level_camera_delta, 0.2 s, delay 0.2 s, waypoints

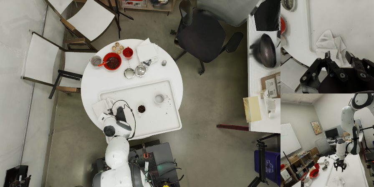R -215 1352 38, -11 94 33, 23 35 -91, 52. Camera 1506, 0 99 15, 100 0 0

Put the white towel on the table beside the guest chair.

R470505501501486496501
